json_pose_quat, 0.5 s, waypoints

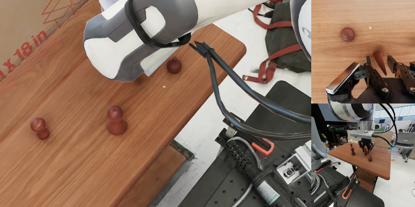R 571 -66 32, 0 0 -100, -1 100 0, 42. Camera 231 255 831, 28 -32 -90, -75 -66 0
{"arm": {"position": [0.571, -0.066, 0.032], "rotation": [0.002, 0.005, -1.000, -0.001], "gripper": 0.042}}

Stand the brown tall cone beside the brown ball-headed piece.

{"arm": {"position": [0.567, -0.065, 0.054], "rotation": [0.001, 0.004, -1.000, 0.001], "gripper": 0.000}}
